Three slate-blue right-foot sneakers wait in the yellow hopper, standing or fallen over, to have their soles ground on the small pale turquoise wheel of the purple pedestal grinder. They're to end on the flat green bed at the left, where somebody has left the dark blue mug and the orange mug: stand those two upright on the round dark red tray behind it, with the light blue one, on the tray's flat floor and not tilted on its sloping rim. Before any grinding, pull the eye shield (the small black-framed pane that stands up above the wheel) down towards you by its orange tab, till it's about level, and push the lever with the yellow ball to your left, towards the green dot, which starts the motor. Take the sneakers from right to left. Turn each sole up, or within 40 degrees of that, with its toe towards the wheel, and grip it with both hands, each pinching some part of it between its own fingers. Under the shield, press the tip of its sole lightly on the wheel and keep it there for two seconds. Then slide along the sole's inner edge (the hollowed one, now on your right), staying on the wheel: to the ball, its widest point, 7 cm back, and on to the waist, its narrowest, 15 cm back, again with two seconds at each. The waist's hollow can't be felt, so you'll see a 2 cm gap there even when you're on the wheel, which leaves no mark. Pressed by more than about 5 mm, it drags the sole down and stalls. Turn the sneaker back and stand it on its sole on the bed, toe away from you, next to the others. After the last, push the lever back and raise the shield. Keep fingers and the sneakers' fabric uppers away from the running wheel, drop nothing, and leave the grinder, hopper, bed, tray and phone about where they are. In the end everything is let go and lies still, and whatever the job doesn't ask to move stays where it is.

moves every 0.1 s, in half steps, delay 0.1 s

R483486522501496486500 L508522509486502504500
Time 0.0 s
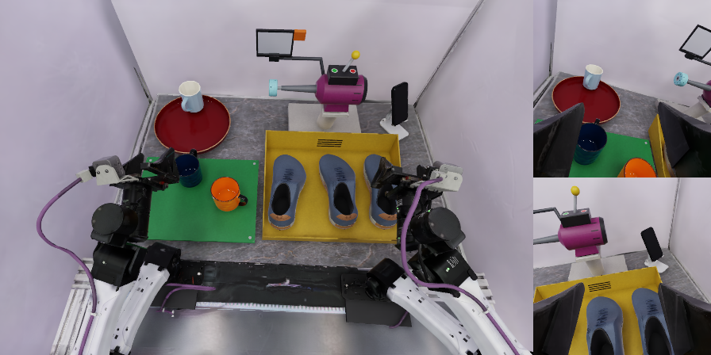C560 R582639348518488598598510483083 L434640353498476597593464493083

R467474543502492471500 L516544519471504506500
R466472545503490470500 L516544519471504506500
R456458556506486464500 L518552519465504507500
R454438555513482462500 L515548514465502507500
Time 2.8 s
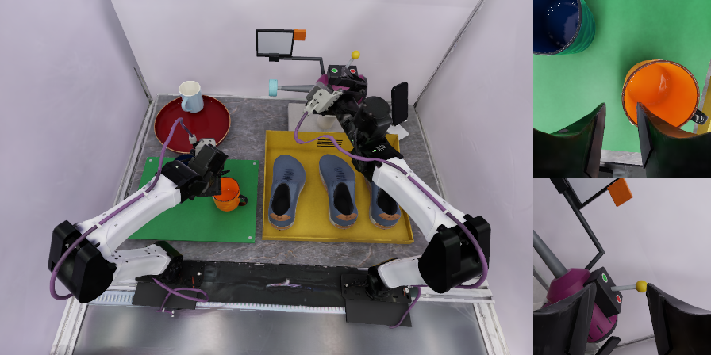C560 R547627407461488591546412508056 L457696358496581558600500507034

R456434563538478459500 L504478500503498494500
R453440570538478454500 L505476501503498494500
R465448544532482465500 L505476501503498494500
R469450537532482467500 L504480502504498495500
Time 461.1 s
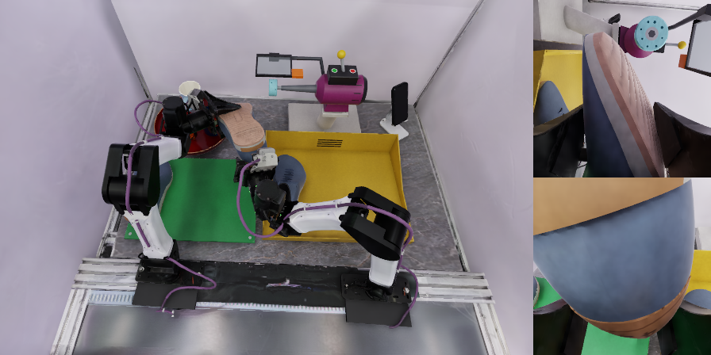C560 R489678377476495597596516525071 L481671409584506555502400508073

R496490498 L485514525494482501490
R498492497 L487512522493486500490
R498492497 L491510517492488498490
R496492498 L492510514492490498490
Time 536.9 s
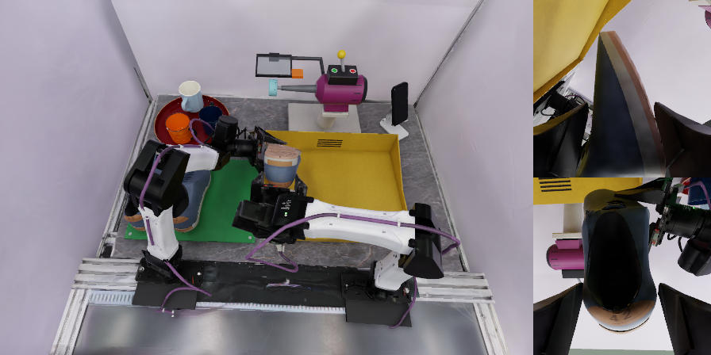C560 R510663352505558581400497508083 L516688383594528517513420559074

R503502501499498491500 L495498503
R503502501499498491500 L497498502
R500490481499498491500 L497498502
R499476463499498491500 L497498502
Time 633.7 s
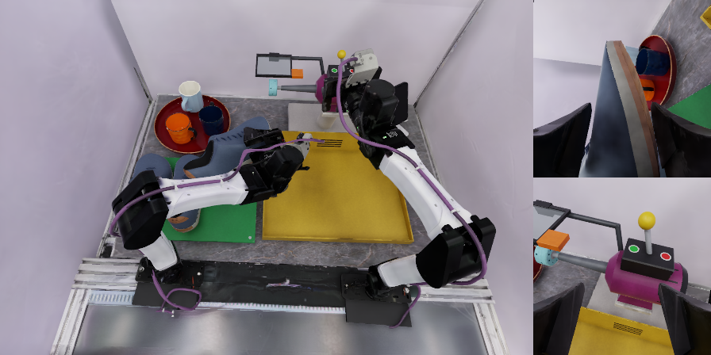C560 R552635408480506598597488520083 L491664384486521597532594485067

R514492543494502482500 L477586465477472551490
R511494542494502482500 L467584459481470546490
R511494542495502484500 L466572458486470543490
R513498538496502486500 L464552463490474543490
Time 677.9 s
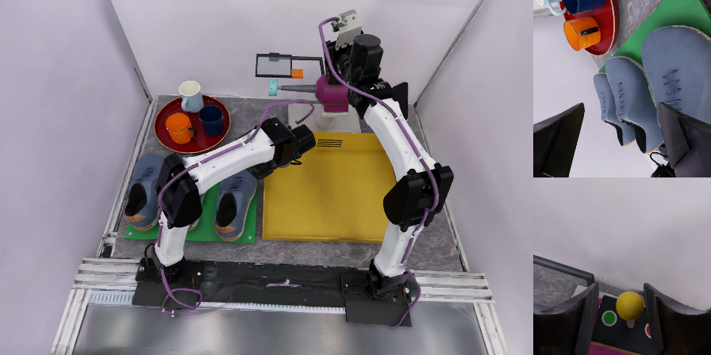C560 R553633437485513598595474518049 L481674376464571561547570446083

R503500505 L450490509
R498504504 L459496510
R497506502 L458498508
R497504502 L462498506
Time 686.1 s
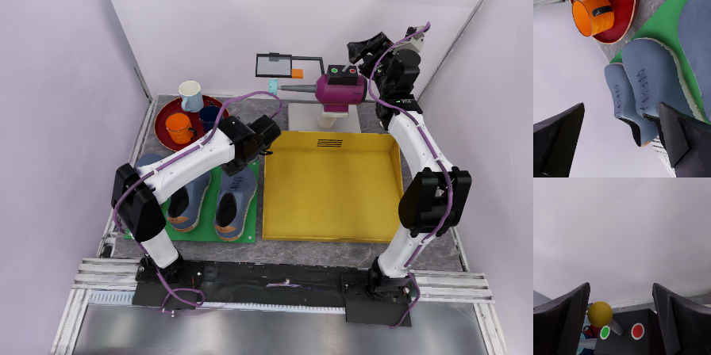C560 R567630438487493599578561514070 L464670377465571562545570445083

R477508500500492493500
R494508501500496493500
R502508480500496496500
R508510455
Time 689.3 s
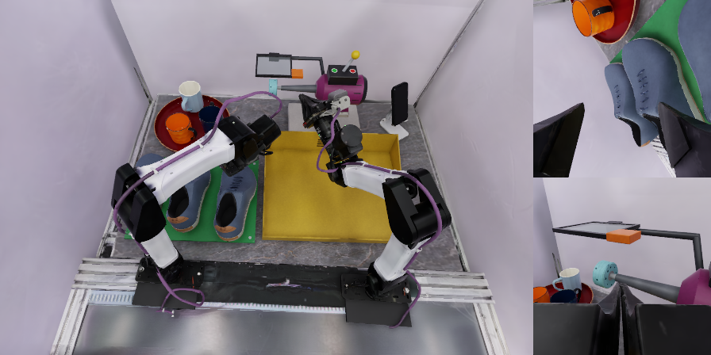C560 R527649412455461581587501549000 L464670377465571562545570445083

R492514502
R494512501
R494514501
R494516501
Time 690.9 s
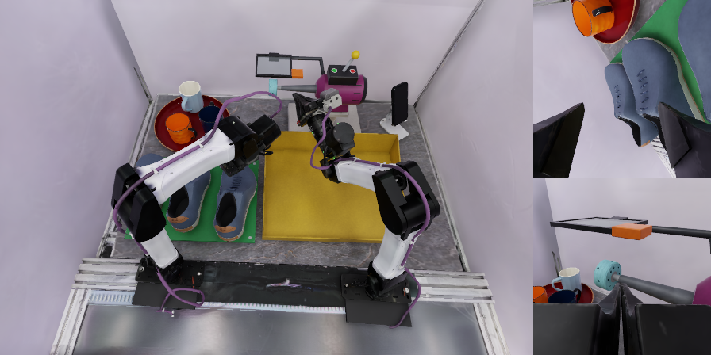C560 R523650417454461579586499550000 L464670377465571562545570445083

R479458536
R488456519497500499500
R494454513494500497500
R498454508491502496500
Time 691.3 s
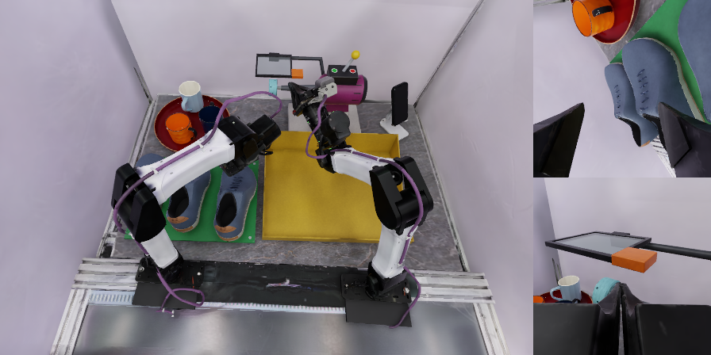C560 R519646422453460579586499551000 L464670377465571562545570445083

R500444504490502494500
R504428500492502495500
R505412497495502496500
R508408498495502496500
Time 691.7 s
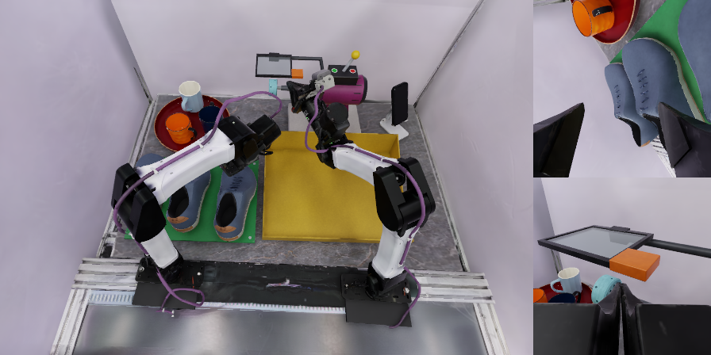C560 R518646423452468582586500551000 L464670377465571562545570445083

R507414500492502495500
R508422505492502495500
R510416506494502494500
R513412506497502495500
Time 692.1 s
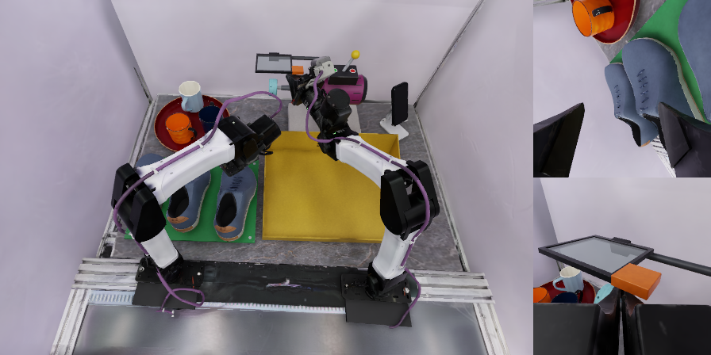C560 R517641425450476583586501551000 L464670377465571562545570445083

R513412506497502495500
R515416510497502495500
R518422515497504495500
R519432521496504493500
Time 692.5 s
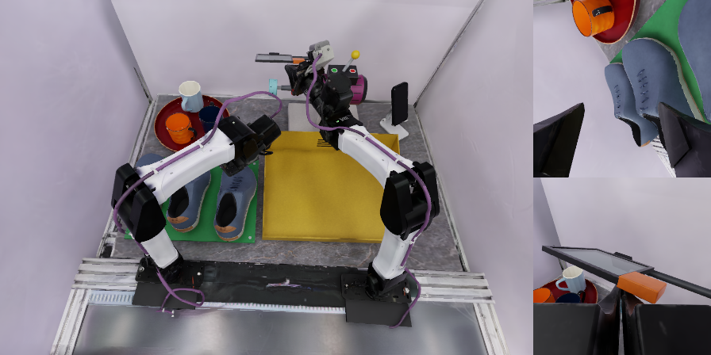C560 R516634426449480584585501552000 L464670377465571562545570445083

R520444530493504492500
R520464534490504492500
R520476534490504492500
R520484530492504491500
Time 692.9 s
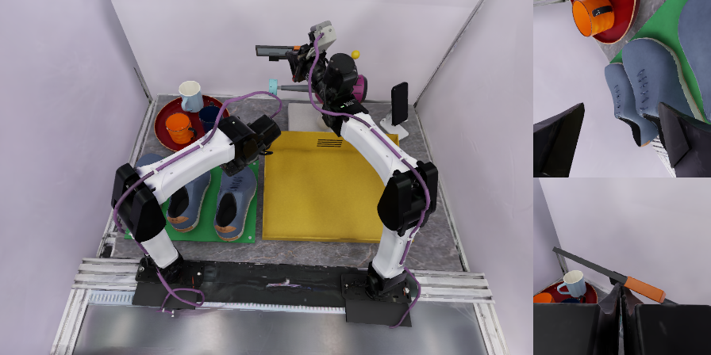C560 R516626429448484584585501553000 L464670377465571562545570445083

R520486523494506494500
R521482520497506495500
R524476521500506496500
R523470523500506496500
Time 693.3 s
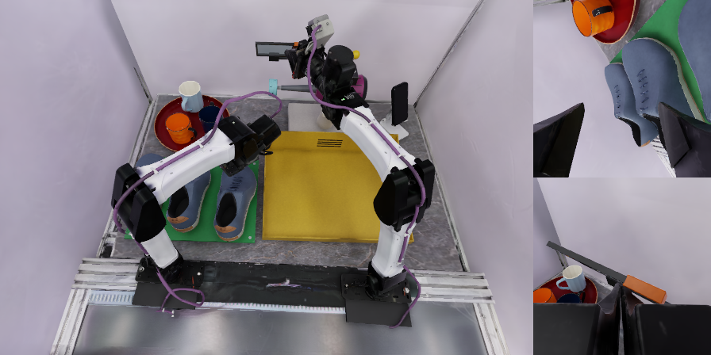C560 R516627432447489584585502553000 L464670377465571562545570445083

R526468524502506496500
R526470520502508496500
R526474512505508497500
R527476510505508497500
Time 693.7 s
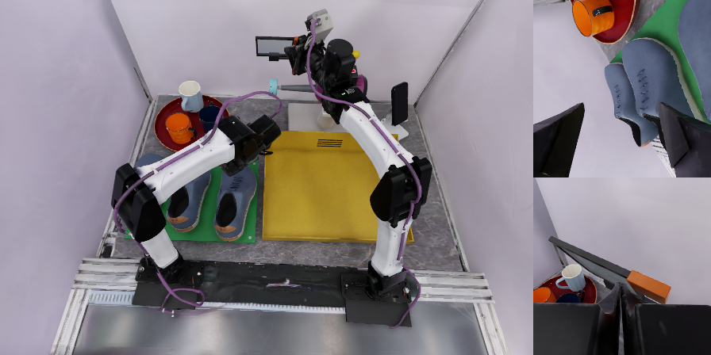C560 R516626434447491584584502554000 L464670377465571562545570445083

R527474510506508499500
R527474510506508499500
R527474510506508499500
R524476509506506499500
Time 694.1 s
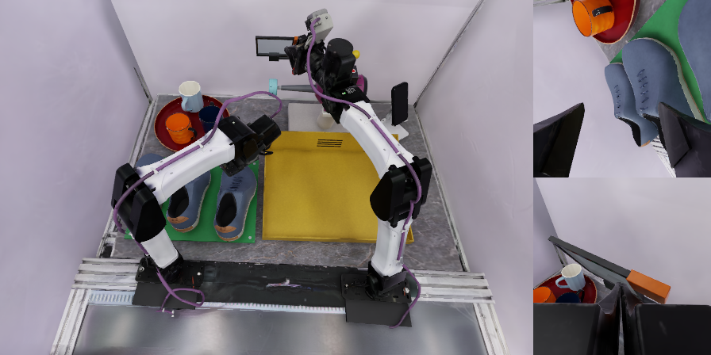C560 R516626434447492584584502554000 L464670377465571562545570445083

R518478508506506499500
R512484505
R504492502
hold
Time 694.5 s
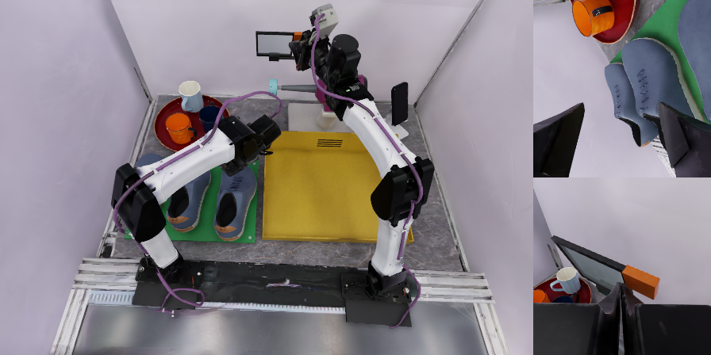C560 R519623435448490585585500552000 L464670377465571562545570445083

hold
hold
R515504475498502501540
R528504453498500501540
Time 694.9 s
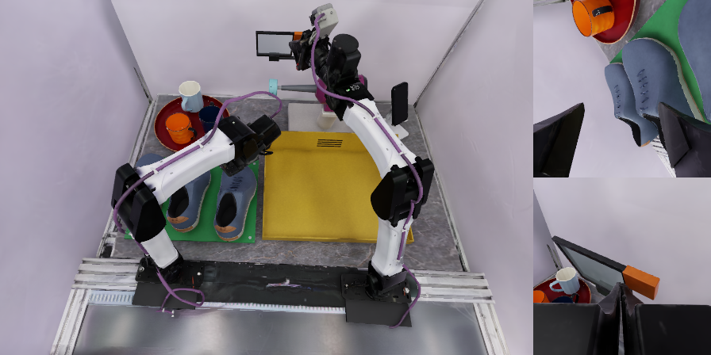C560 R519623435448490585585499552003 L464670377465571562545570445083

R538506435498500501540
R533484438504498502540
R526458438510498506540
R516458441510496506528
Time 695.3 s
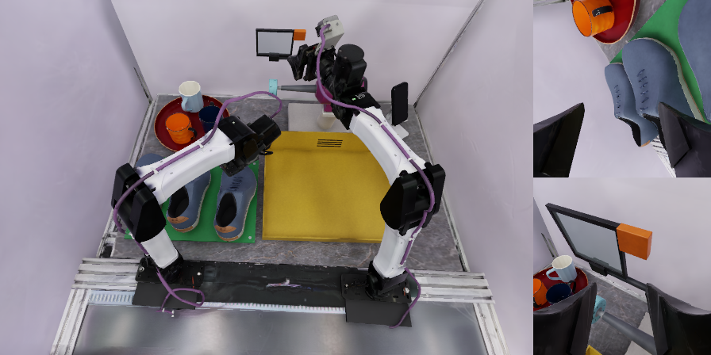C560 R524628430451494587587500550066 L464670377465571562545570445083

R514482445506494503506
R513492451504494502500
R511494459503494501500
R507492461501494502500
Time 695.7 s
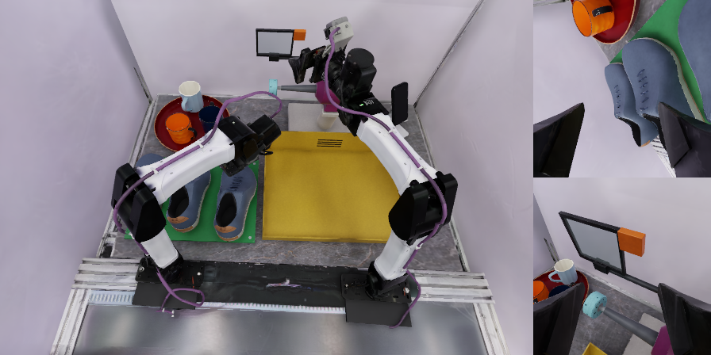C560 R527625425451491587587499549082 L464670377465571562545570445083

R503490461501492502500
R503492459501492502500
R504494460501492502500
R504498463501492502500
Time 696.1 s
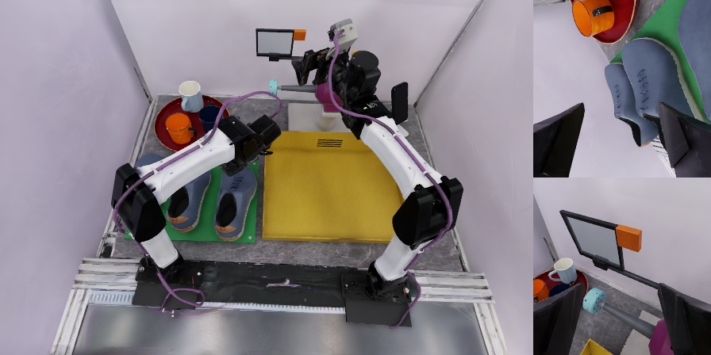C560 R529624422452491587588499548082 L464670377465571562545570445083

R498496469501492502500
R494496474501492502500
R490496476501492502500
R490496476501492502500
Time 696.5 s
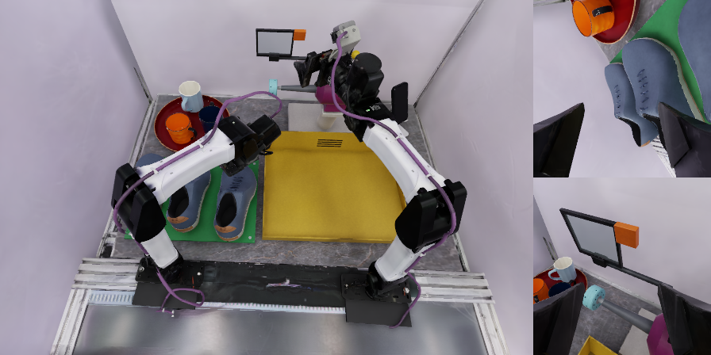C560 R530624421452491588588499548082 L464670377465571562545570445083

R490496476501492502500
R491496477501492502500
R490494483502492503500
R489496490501494502500
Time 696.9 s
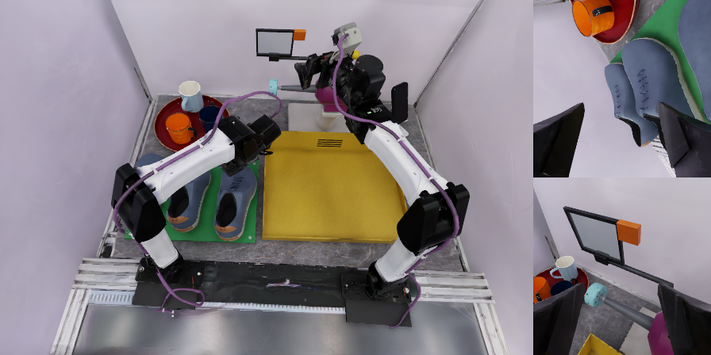C560 R531624419451491587587499549082 L464670377465571562545570445083

R491502496
R494506501
R497506502
R499506503
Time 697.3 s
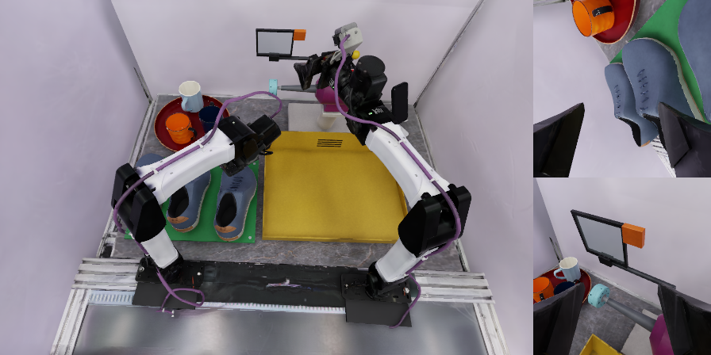C560 R530623418450489586586499550082 L464670377465571562545570445083

R499506503
R500506504
R499506503
R499506503
R499506503
R502506503
R502506503
R502506503
R499506503
R499506503
R499506503
R499506503
R499506503
R499504503
R501506502
R501504502
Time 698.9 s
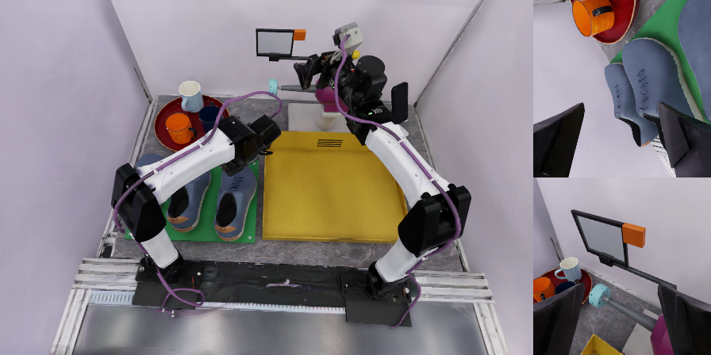C560 R530623418450490586586499551082 L464670377465571562545570445083

hold
hold
hold
hold
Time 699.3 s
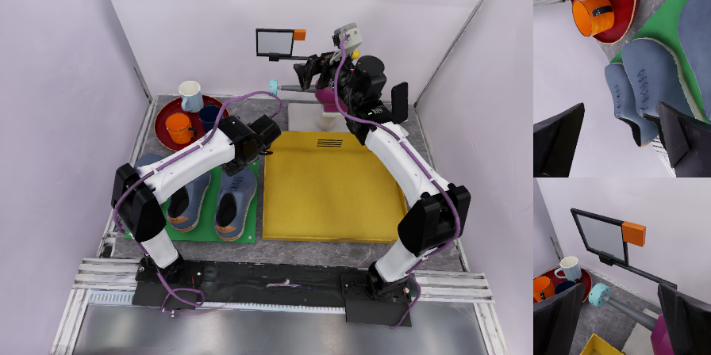C560 R530624418450490586586500551082 L464670377465571562545570445083

done
